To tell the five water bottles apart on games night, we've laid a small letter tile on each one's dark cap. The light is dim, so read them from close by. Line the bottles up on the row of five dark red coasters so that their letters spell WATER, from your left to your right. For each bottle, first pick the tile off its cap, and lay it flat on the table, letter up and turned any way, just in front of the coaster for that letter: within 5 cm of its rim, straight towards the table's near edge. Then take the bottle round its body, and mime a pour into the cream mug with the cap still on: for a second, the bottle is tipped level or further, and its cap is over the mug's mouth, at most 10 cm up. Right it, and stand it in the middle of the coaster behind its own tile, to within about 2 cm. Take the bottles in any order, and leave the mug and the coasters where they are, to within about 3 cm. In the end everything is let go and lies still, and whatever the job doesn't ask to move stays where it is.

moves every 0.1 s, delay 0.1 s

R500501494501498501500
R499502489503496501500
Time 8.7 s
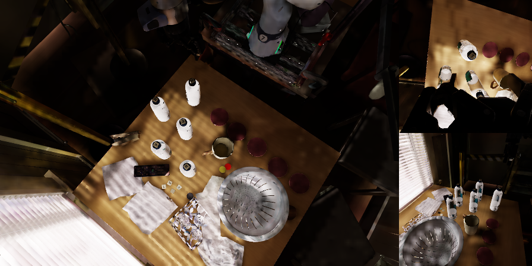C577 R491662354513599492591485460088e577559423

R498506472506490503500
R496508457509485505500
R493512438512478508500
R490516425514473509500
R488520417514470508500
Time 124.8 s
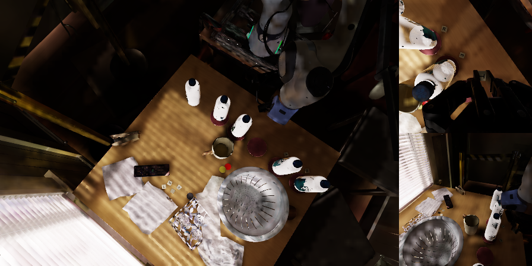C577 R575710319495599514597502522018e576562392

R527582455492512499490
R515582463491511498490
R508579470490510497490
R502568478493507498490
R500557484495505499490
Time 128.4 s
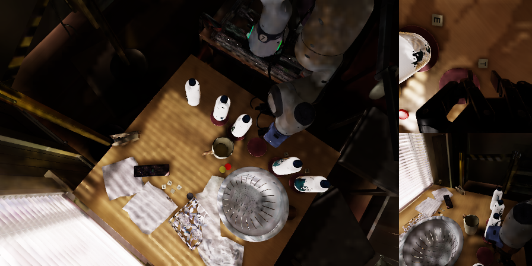C577 R578739300495600505600505507047e576579357

R446442465511506502520
R435451473513508500526
R428459482514509498517
R423469495515510496521
R421476503515511495514
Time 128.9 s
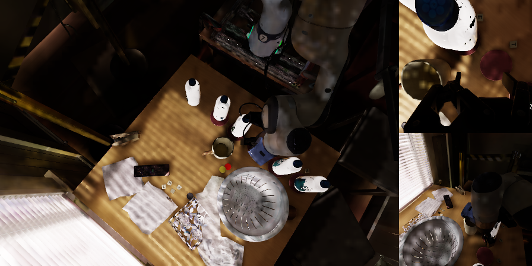C577 R552719291490597523599511496083e569575363

R421485515516511493505
R423492523517511491500
R428498534517510490500
R432501541517509489500
R438503550517508488500
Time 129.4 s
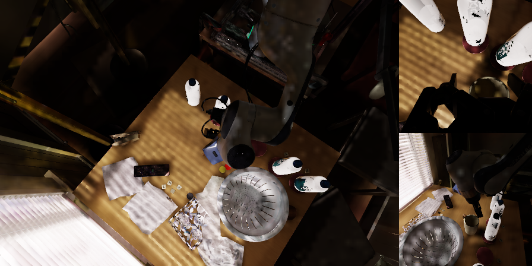C577 R522712302497590543598511483088e560578361

R443504556518507487500
R450505561517506486500
R453505564517505486500
R462505558515504487500
R469505553513502489500
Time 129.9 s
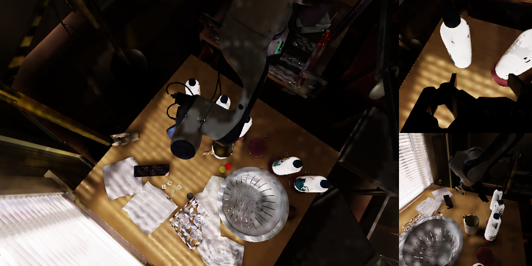C577 R497711330513575565596506473088e549585358

R480505537509501491500
R489504524506499492500
R496504510503498493500
R500503502501498494500
R501503498499498495500
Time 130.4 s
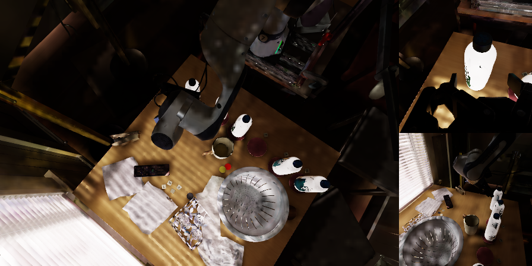C577 R492712342518567572596505471088e544589357

R501503498498498495500
R501503498498498495500
R501503498498498495500
R502504498499499496500
R502503498499500497500
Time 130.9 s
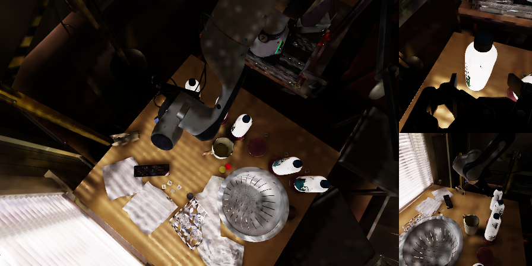C577 R491712341518567572596503473088e544589357

R502503498
R502502498
R503501498
R503501498
R503500498
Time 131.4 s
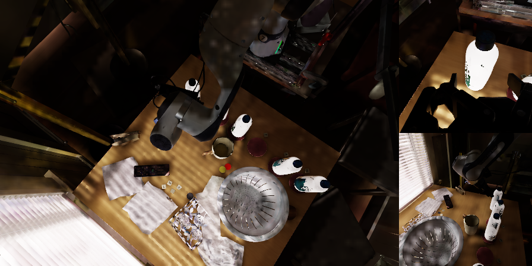C577 R491713341520567572596500473088e543590357

R502500499
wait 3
R501502505
R502504509
R506509521
R509514533
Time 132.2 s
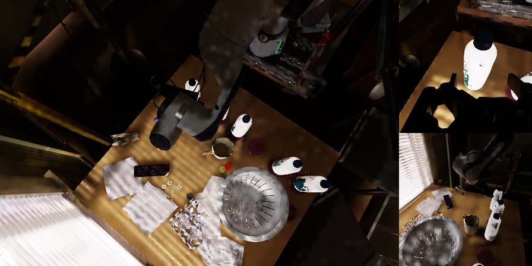C577 R492713342521566572596500472088e543590357

R510517538
R510517539
R509511535498499502500
R508506530497499503500
R505501521497498503460
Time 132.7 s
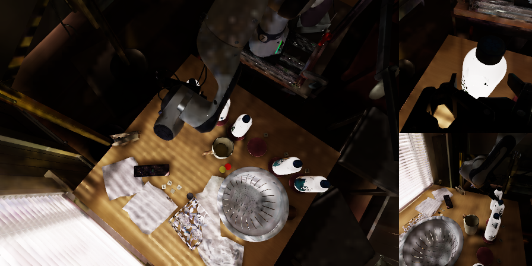C577 R496720352524565572595498470088e542589358

R502498515497498503460
R500496510498497504460
R498495507498497504460
R498495505498497504460
R497495504498497504460
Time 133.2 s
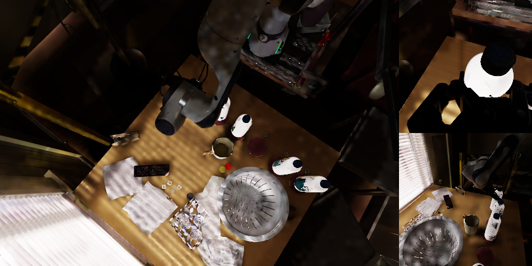C577 R497721355524566572595498470063e542588359

R498488504499498503460
R499481503500498503460
R498467498498497501490
R498454493496496500490
R499444477489493495490
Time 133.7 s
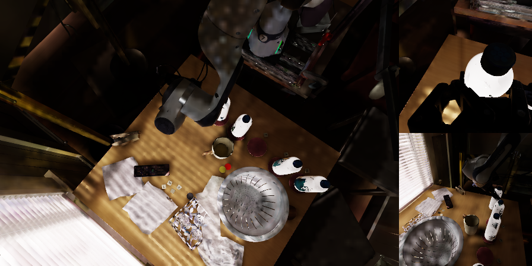C577 R495718353523568570596498471062e544585361

R499440461483489490490
R503441447478486485490
R508446437474485482490
R514453436473483479490
R519460438473482477490
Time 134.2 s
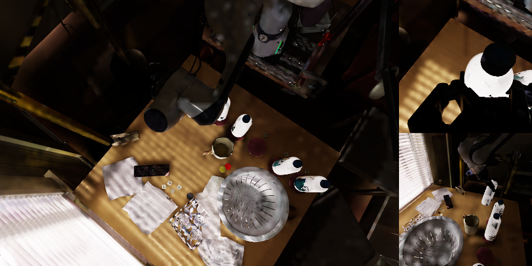C577 R495698333524582552597478491062e548577369

R525468442474480475490
R530474444474479473490
R535482448474478472490
R537488450474477472490
R539496454474477472490
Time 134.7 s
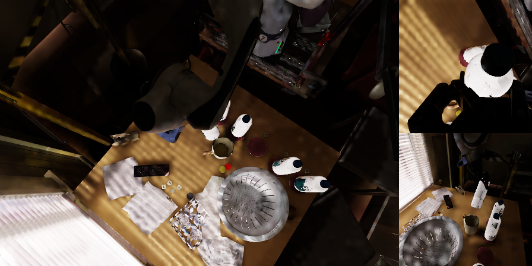C577 R505689313538587533585454524062e548575372

R540503457475476472490
R541510461475476471490
R542515464475476471490
R544520466474476470490
R545523468473477471490
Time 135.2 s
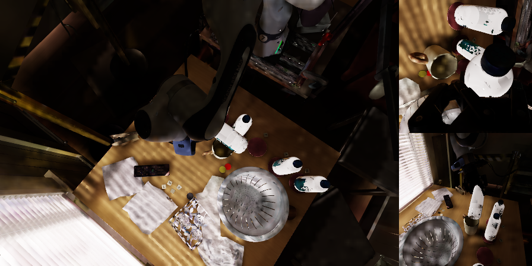C577 R523691297560577519550444566062e543580368

R546528469473478471490
R547531471473479472490
R543531475476483476490
R538530479479486479490
R527523484484490484490
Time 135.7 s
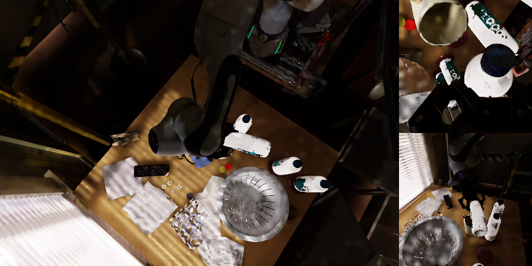C577 R540703289578561515515459590062e536589362

R518516487488493488490
R509508489492497492490
R504502491495499495490
R502499493497500496490
R502498495498500497490
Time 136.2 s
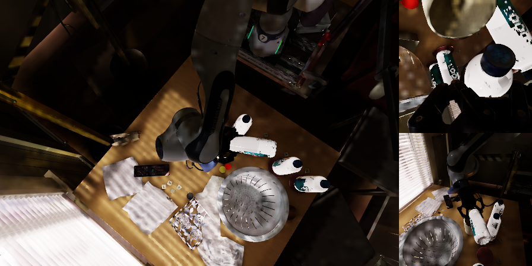C577 R544708287581556515507466594062e533595359

R503498496498500497490
R503498497498500497490
R503499498499500497490
R502500499
hold
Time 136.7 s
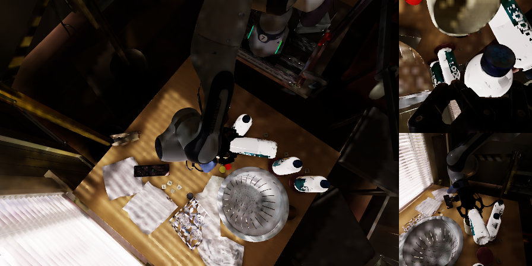C577 R545707286582555514506468594062e533596359

hold
hold
hold
hold
hold
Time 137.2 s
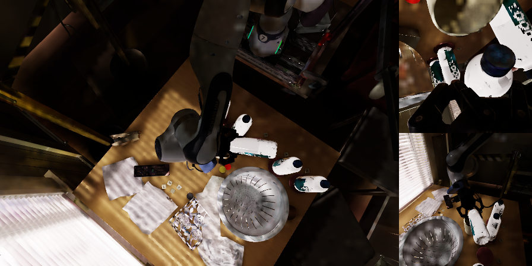C577 R545707285583554514506468594062e533595359

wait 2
R500496501500499504490
R499493501500497507490
R499485501499494517490
R498478502498490527490
R500474502496486539490
R504471504495483547490
R509474506494482551490
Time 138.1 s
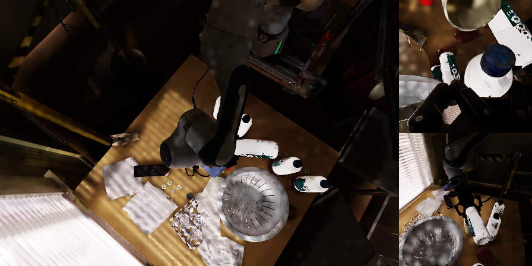C577 R544702282564574520501473596062e542587361

R510478509492482552490
R510485510489482550490
R508490511487482547490
R508494511485481543490
R508495509483481540490
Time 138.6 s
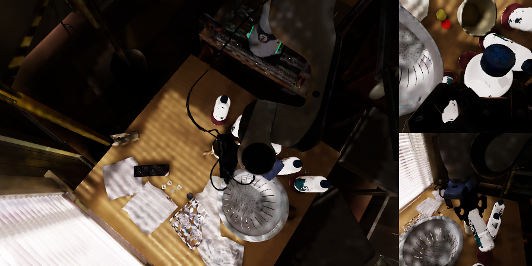C577 R550697281512597522491479597062e561573368

R510496508482480536490
R513496506481479532490
R516496506481478527490
R518496506481477523490
R520497507481477520490
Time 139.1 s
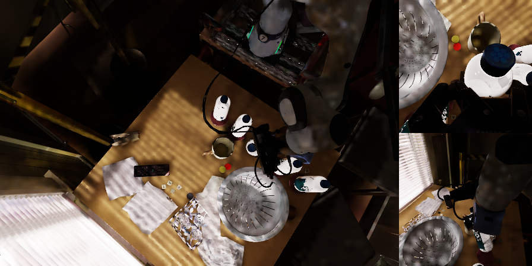C577 R554699281462593499470488595062e572567376

R522498508482476517490
R525501510483476514490
R528503511485475512490
R530507514486475511490
R532510516487475511490
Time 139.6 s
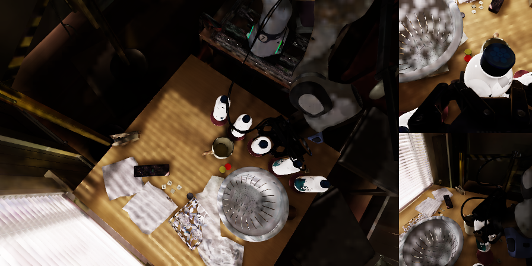C577 R559702282445578471445493583062e576565378

R532518518488478509490
R530525519490480508490
R524530515493486505490
R519535511495491502490
R515531507497494500490
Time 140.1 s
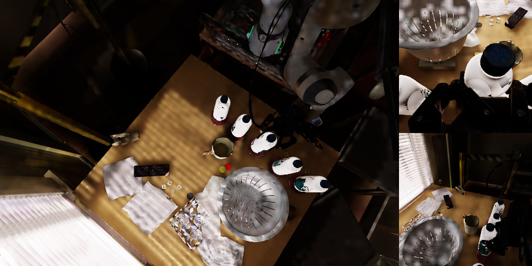C577 R565710287444567451430494571062e578567375

R513526505499496499490
R513517502499497498490
R514509500499497498490
R514505500498496497490
R514503501499496497490
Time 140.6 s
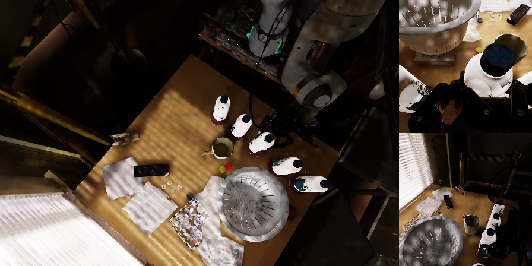C577 R565716287443566451430493571062e578570370

R513503502499496497490
R513503503499496498490
R512503504499497498490
R509503505500498498490
R504502506
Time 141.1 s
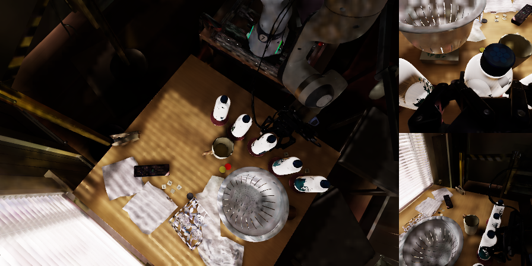C577 R568716287446566448428495569062e579570369

R501501504
R499500503
R498499502
R498498501
R497498500
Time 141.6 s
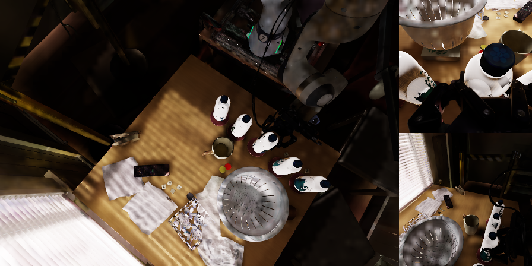C577 R569717288447567448428495569062e579570369

R497498500
R498497500
R499497500
R499497500
R499497500
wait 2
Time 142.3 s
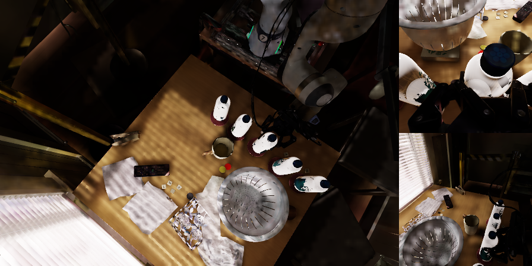C577 R568716288447567448428496569062e579570370

hold
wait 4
R500505499
R500510499
R500513500
R500515500
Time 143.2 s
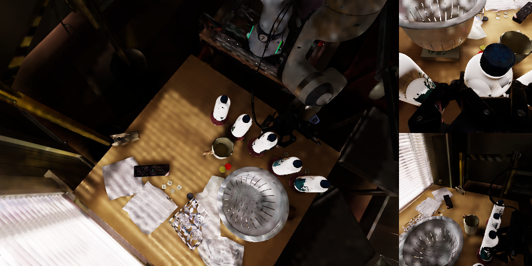C577 R568716288447567448427495568062e579570370

R500515499500501500526
R500514498500501500526
R500511497500501500526
R500509497499502500519
R504499501499502500510
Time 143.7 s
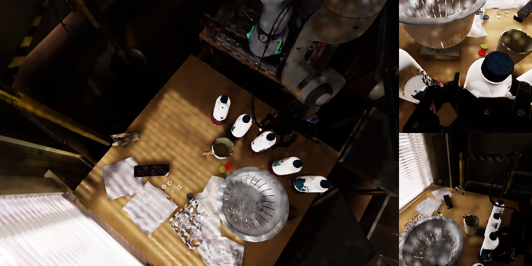C577 R568718288447567448427495568087e579569370

R509489506
R522481520
R535475535500501499500
R539473547499499499500
R537471552498498499500
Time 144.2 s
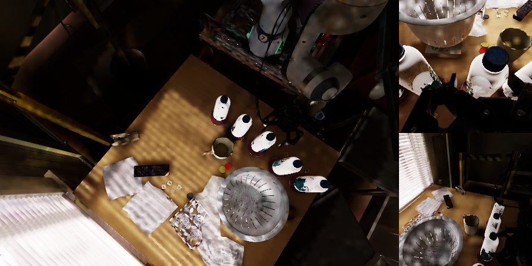C577 R576712294449568447426497568088e581566377

R524476546498498499500
R514482537
R505490524
R502496514
R503500508
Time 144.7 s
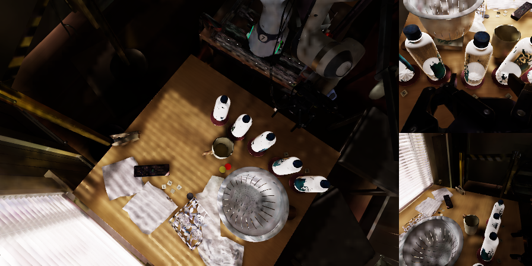C577 R582705305451566443424499565088e583561391

R504503505
R505504504
R505504504
R505504503
R504503502
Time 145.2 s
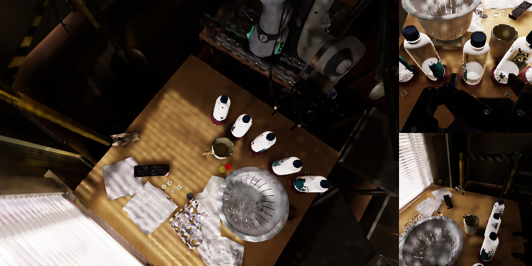C577 R582705306451567444425499566088e583561392

R502503501
R500503500
R499503500
R499502500
R499502499
R499502499
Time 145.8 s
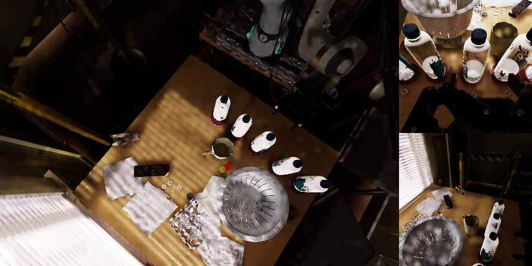C577 R583706307451567445425499566088e584561392

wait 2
R499500498
R499499497
R499499497
R499499497
R500499498
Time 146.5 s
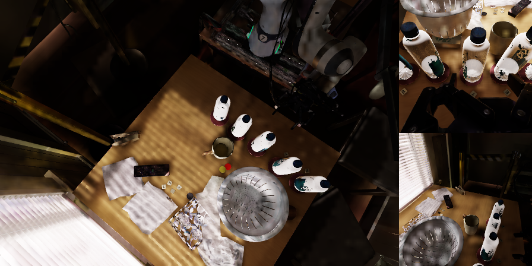C577 R583706307450567445425499567088e584561391

hold
hold
hold
hold
hold
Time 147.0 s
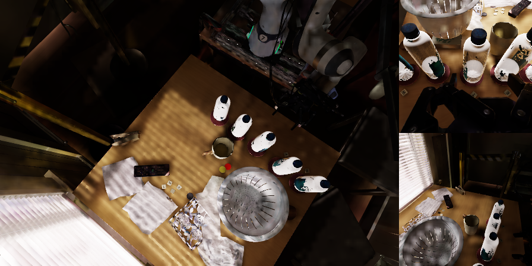C577 R583706306450567445425499567088e584561391

hold
hold
hold
hold
hold
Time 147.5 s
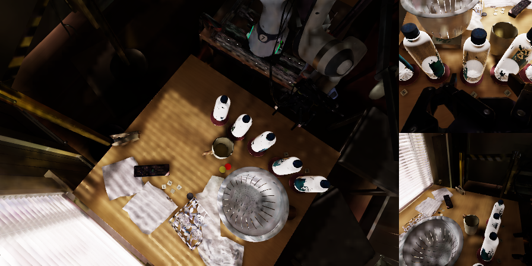C577 R583706306450567445425499567088e584561391

done
